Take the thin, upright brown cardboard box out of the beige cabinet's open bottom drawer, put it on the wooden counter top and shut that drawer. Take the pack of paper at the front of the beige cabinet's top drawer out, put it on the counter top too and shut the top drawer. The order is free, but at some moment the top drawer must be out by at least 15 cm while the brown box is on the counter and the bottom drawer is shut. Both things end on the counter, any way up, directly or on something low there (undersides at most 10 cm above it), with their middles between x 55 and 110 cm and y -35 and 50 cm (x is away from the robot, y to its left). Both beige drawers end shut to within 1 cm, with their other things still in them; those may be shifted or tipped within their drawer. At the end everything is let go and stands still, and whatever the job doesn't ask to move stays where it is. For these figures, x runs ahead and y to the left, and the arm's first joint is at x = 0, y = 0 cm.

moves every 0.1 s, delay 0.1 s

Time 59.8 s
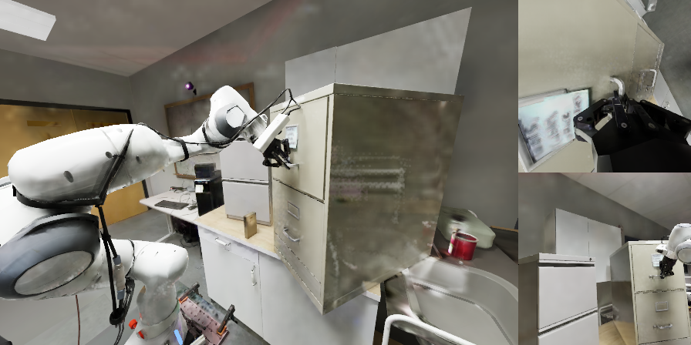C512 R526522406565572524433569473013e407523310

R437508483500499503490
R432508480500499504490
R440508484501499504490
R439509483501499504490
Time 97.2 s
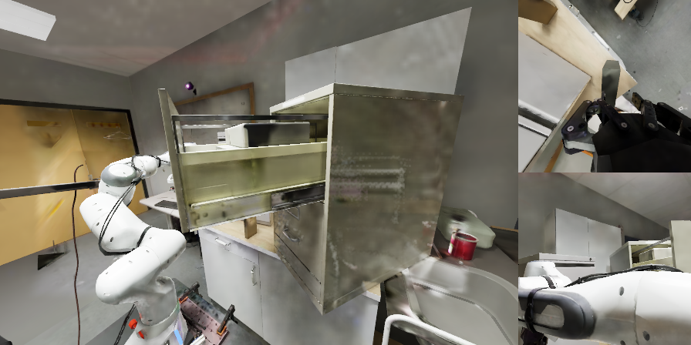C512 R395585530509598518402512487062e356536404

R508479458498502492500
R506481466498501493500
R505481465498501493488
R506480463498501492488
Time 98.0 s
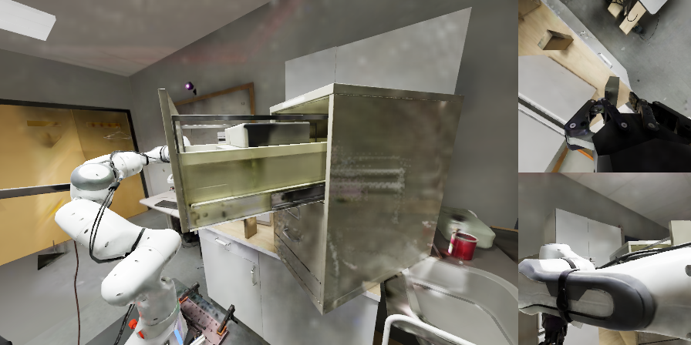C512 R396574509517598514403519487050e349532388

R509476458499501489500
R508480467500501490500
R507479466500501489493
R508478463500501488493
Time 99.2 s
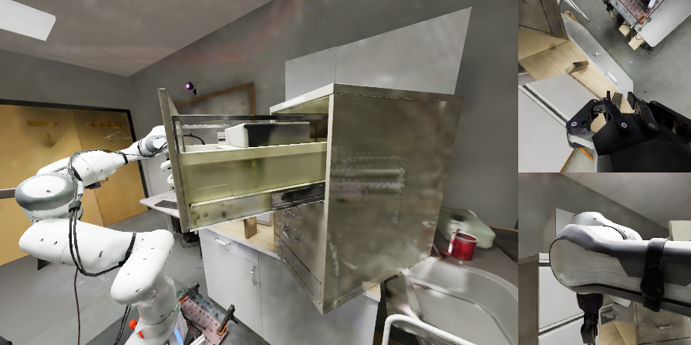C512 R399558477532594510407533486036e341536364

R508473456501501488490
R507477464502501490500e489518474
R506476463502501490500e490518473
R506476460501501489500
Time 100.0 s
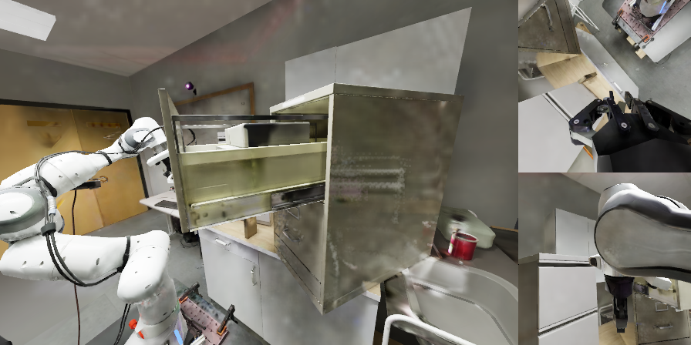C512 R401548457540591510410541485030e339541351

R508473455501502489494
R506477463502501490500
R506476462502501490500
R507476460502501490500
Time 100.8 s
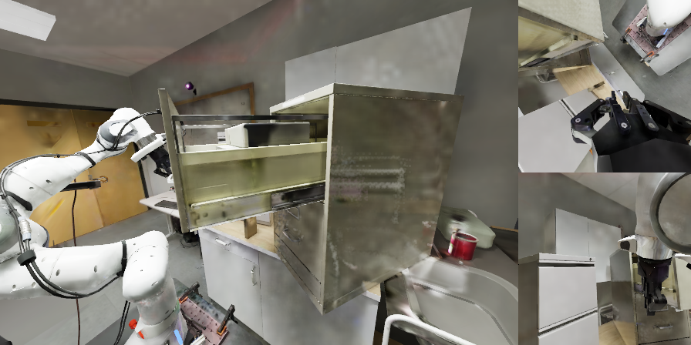C512 R404537436549587510415550484022e338547339

R510474457502501491490
R508477463502501492500
R507480466502501492500
R506482470502501493500
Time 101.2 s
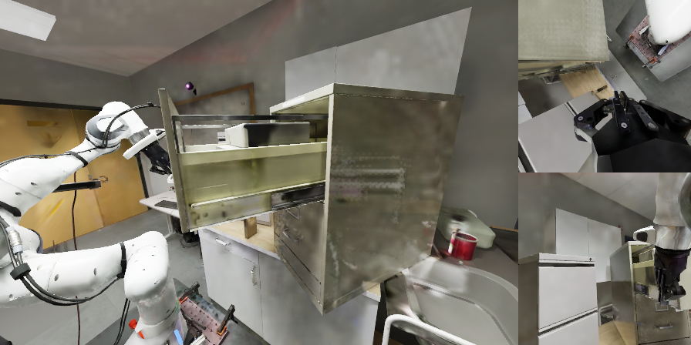C512 R406532427552585510417553483011e339549335

R507483473502501493500
R506484475502501493500e501510486
R505485478502501494500e502509487
R503487481502501494500
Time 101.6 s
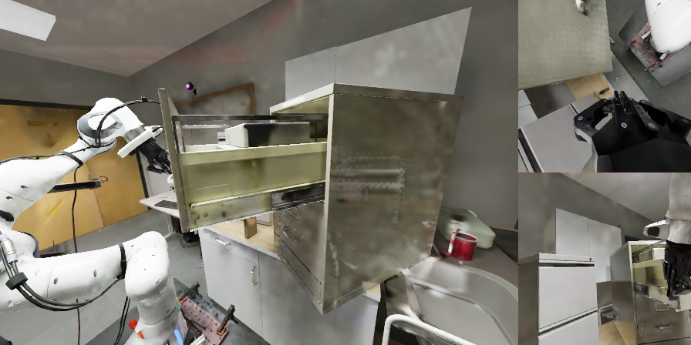C512 R409529421554584510418555483011e340550332

R503487483502501495500
R503488483502501495500
R503488483502501495500
R503488483502501495500
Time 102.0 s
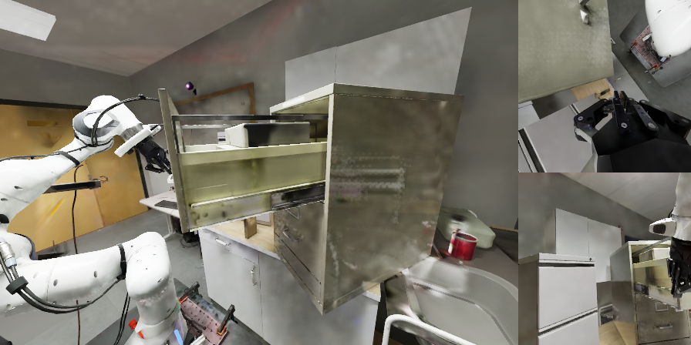C512 R409528418554584511418555482011e341550330

R502489486502502495500
R501490488502502495500
R500491490502502495500e500507493
R500491491502502495500e500506493
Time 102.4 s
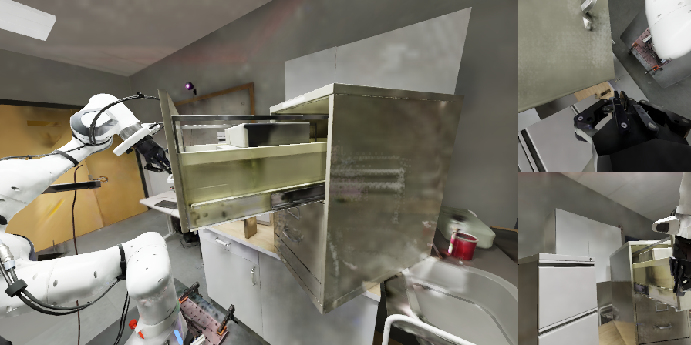C512 R410527416554583511419555482011e341550329

R499491492502501495500
R499492492502502495500
R499493494502502496500
R499494496502502497500
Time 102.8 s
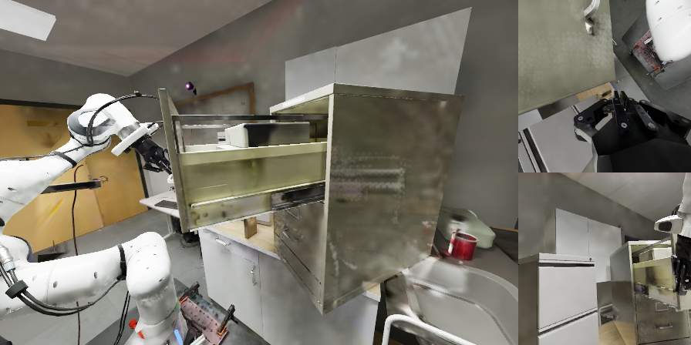C512 R410526415557581511421558483011e341551328

R500496499
R500498501
R501499502
R501499502
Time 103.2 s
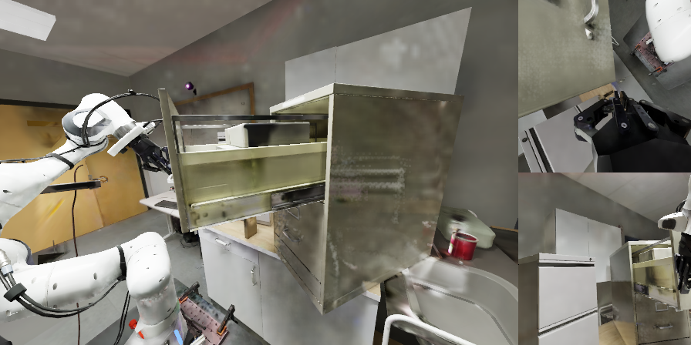C512 R409525414558581511421559484011e341552327

R501499502
R501499502
R501499502
R501499502
R501499502
R501499502
R501499502
R501499502
hold
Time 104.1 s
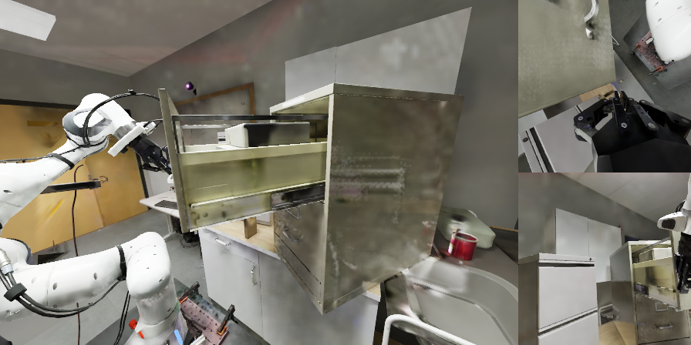C512 R410525414558581511421559484011e341552327

hold
hold
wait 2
R504493487500499499493
R510488474501499498493
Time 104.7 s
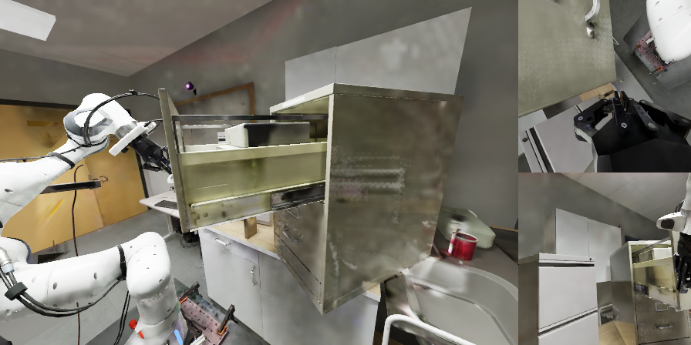C512 R411524413559580511421560485007e341552327

R512485466501498498494
R515484460500497498500
R515485457499496498500e513506474
R515486457499496498500e515506473
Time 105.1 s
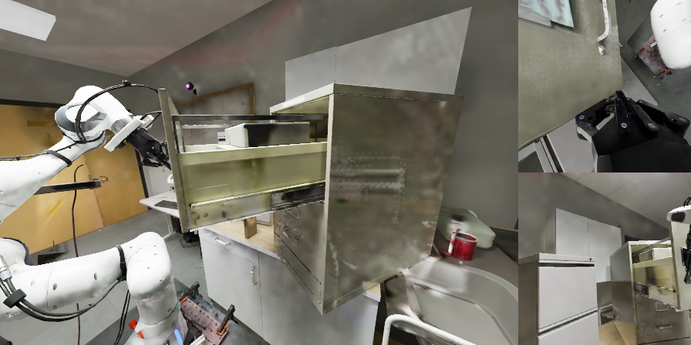C512 R417517403562578512423563486004e344552323

R517492469498495499490
R521496481498495501496
R519501492497496502497
R519504500497497502500
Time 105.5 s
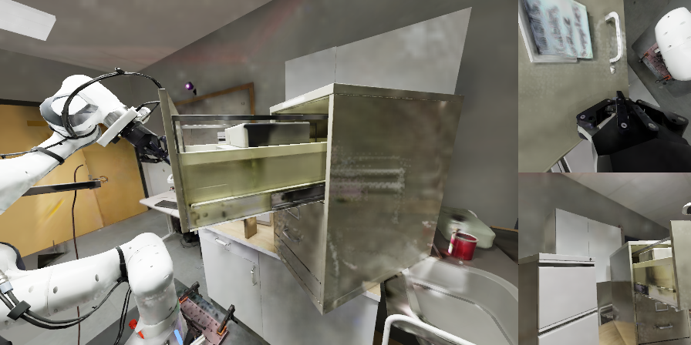C512 R422514397561578513424563485000e347550320

R518505505497498501500
R518505506498498500500
R518505506
R518505505
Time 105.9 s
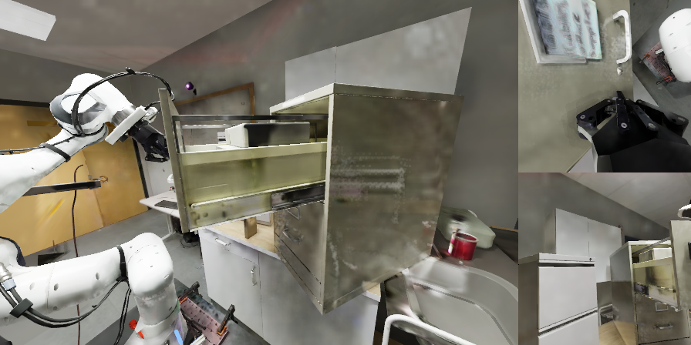C512 R425514399561578512423562484000e348548320

R524505508
R532505510499497499500
R544505515499497499500
R553505518498497498500
R562504522498497498500
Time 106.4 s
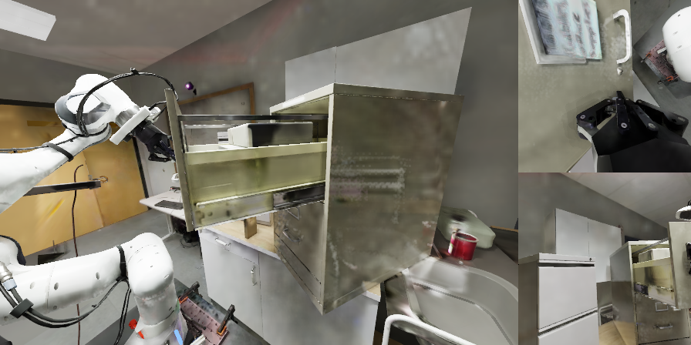C512 R431514401561578513424563483000e349546321

R566504523498497497500e516473506
R562504521498497497500e516474506
R562504521498497497500
R561504520498497497500
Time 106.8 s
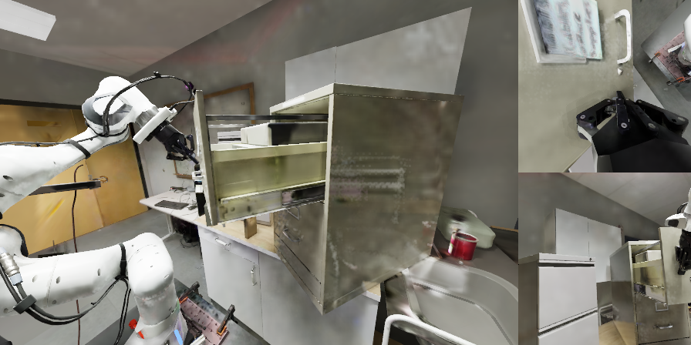C512 R445514407562577513425564482000e352540323

R559504519498497498500
R560504519498497497500
R561504520498497497500
R561504519499498497500
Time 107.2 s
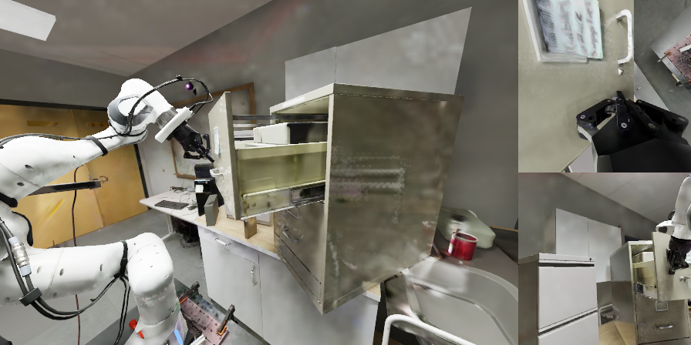C512 R457514411563576514426565481000e356534325

R562504519499498497500
R563504519499498497500
R561504519499498497500
R562504519498498497500
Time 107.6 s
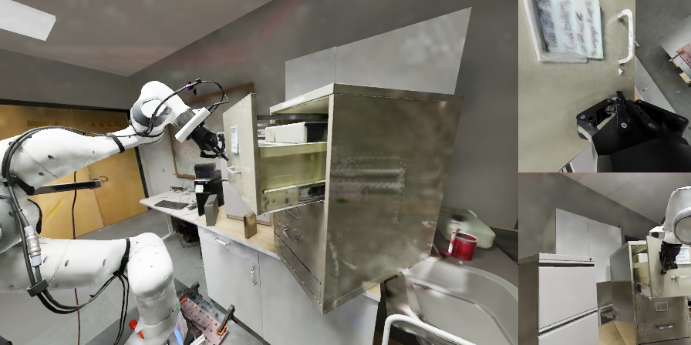C512 R472514417565575515428567481000e361526329

R562504518498498497500
R560504517498498498500
R561504517
R562504518498499499500
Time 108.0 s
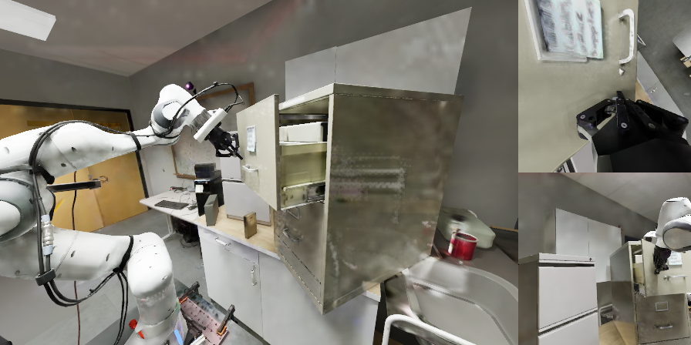C512 R485514423566573516430568480000e367520335

R561504517498499498500
R563504517
R563504517499499498500
R562504517
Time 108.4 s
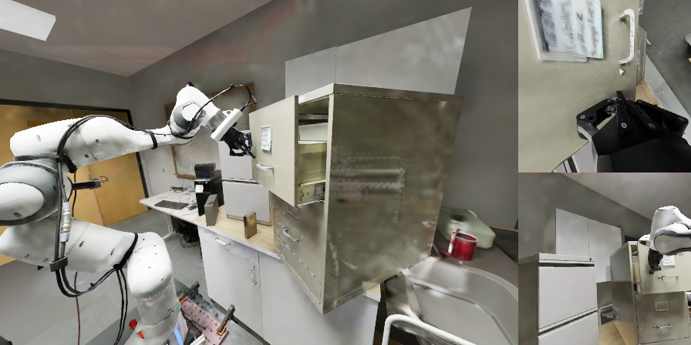C512 R498514428567572516431569480000e374514341

R563504517499499498500
R561503516
R555503514e536483522
R550503511498499498500e533486519
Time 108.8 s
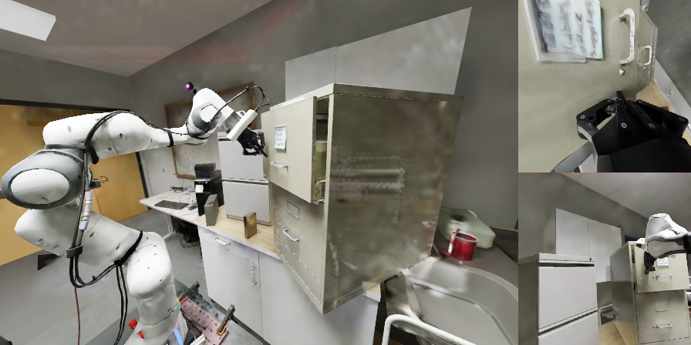C512 R511515433568571516431570481000e382509346

R543502509
R534502507
R528501506
R524500506
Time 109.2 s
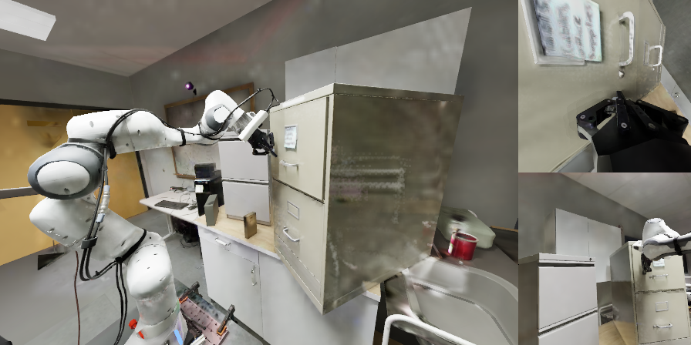C512 R518515435569571515432570480000e387507350

R522500505
R519500504
R520500504
R523500505
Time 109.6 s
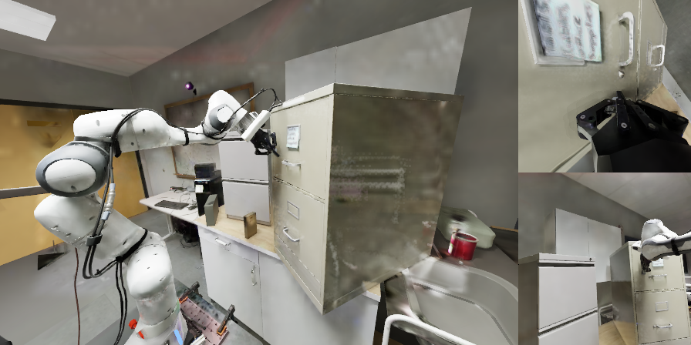C512 R520515435568571515431570480000e388506351

R525500506
R527500507
R527500507
R527500507
R527500507
R527500507
R527500507
R527500507
R527500507
R527500507
R513500504500499499500
R499499501500500500500
R486495495500500500540
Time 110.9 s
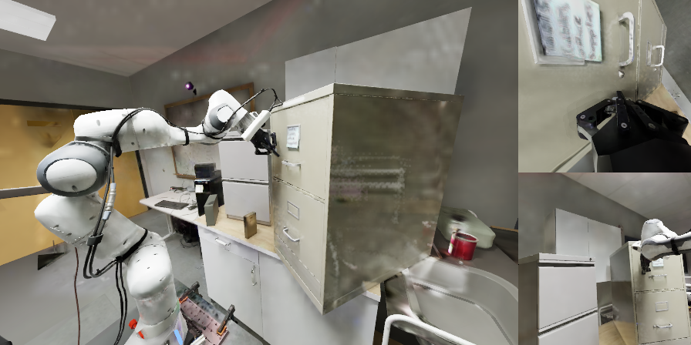C512 R520515435568572515431570480001e388507351

R473491490500500500540
R465488487501500500540
R457483482501500500540
R452484479500500501540
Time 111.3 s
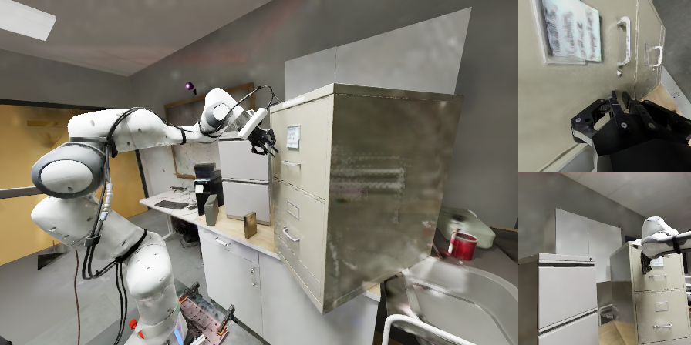C512 R514510433569571515432571480036e385508348

R451486480500499501540
R458491484500499502540
R463495486501499502537
R468499488500499503528
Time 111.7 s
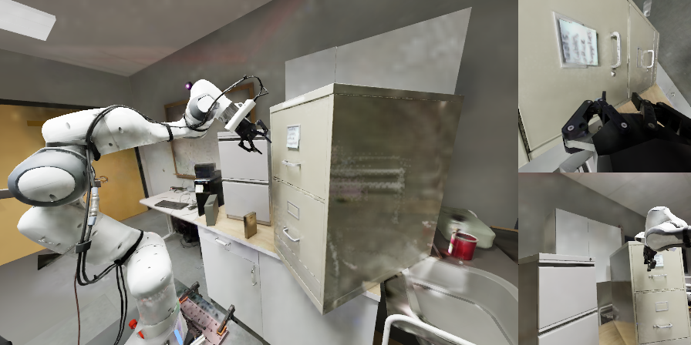C512 R505504429570570514433572481075e380510345

R471501490500499503518
R474502492500498503508
R476502494501498503500
R477502494501498503500
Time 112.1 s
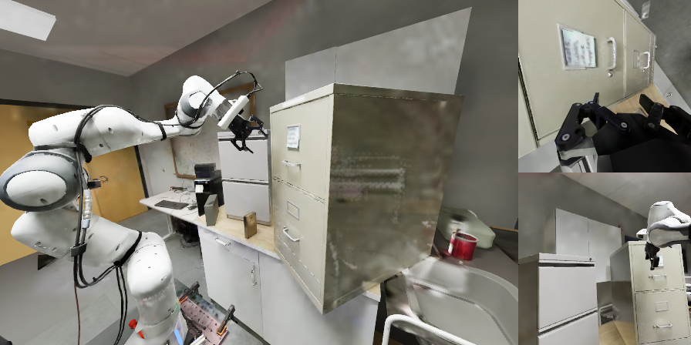C512 R501503427570570514433572481088e377512343

R478503494500498503500
R478503495500498503500
R478502495500498503500
R480503496500498503500
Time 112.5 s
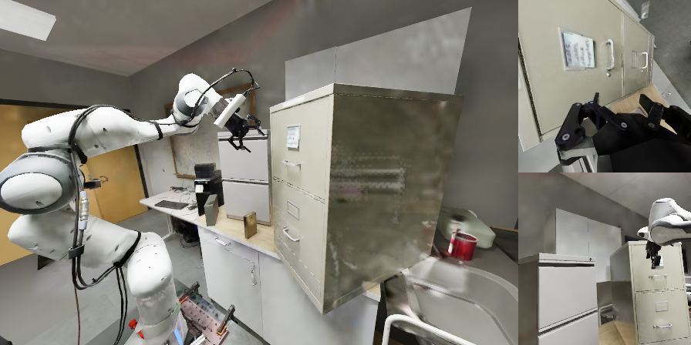C512 R498501426570570514433572481088e376512342

R483504497500498503500
R485505498500498503500
R487506498500498503500
R487506499500498503500
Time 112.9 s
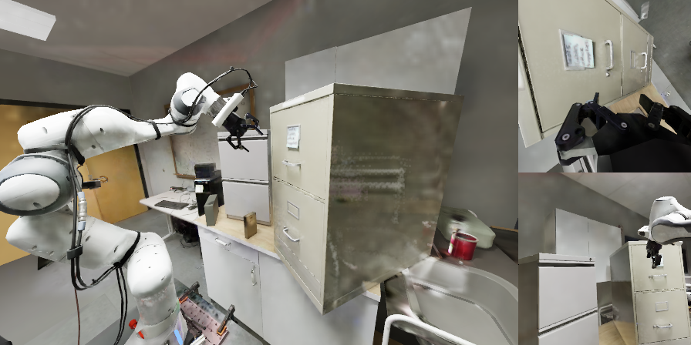C512 R497501425571570514433572481088e376513341

R487506499500498503500
R489505498500498502500
R492503498
R496503498
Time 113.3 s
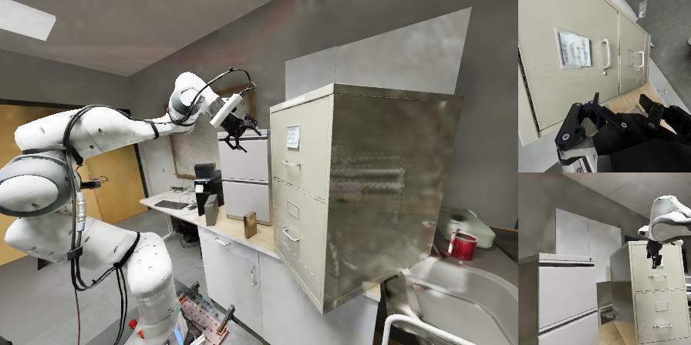C512 R494502425569571515432570481088e375513340

R499503499
R501503499
R501501500
hold
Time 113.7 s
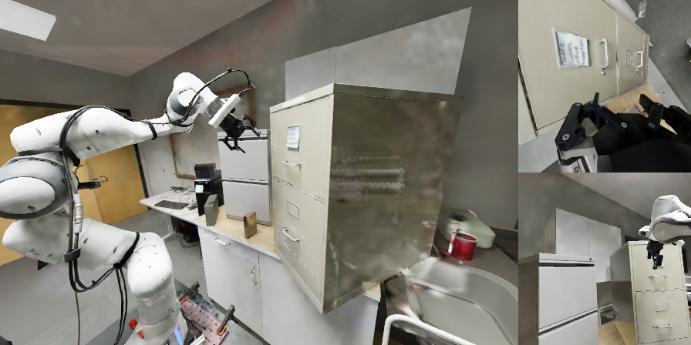C512 R494503425568571515431570480088e374514340

R502499500
R502499500
R502499500
R502499500
R502499500
R501499501
R501499501
R501499501
R501499501
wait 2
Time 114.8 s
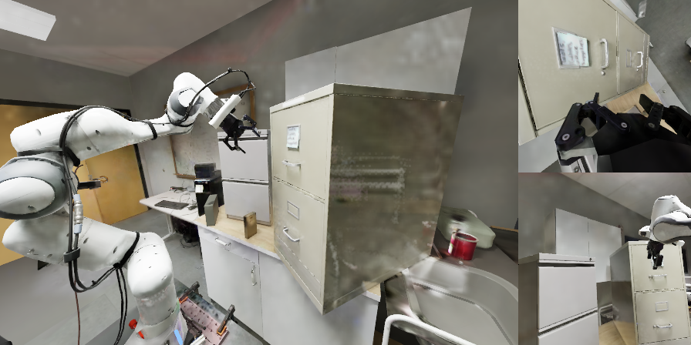C512 R494503425568571515432570480088e374514340

hold
hold
hold
hold
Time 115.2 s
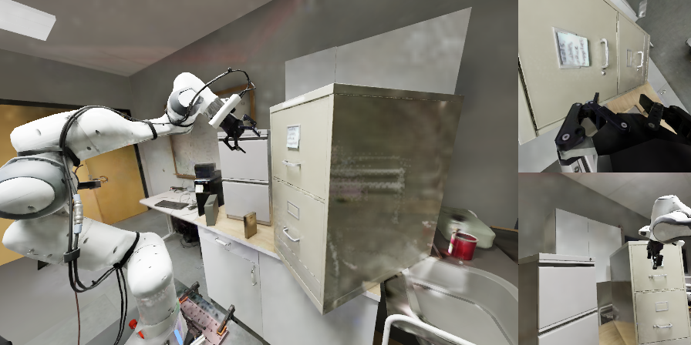C512 R494503425569571515432570480088e374514340

hold
hold
hold
hold
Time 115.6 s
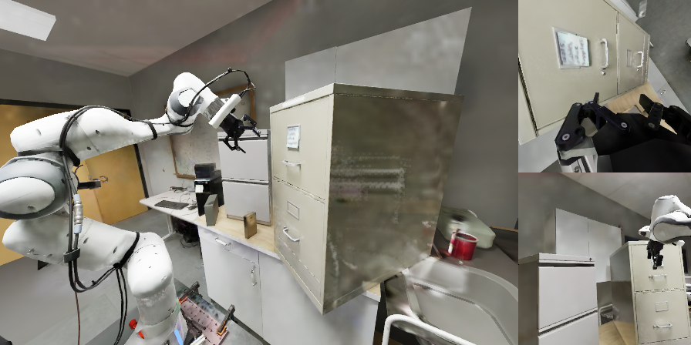C512 R494503425569571515432570480088e374514340

hold
hold
hold
hold
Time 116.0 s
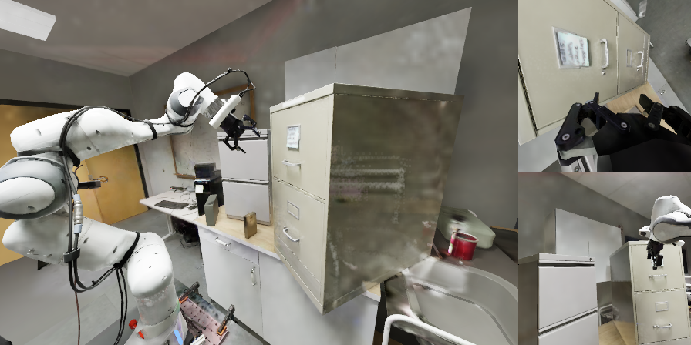C512 R494503425569571515432570480088e374514340

done
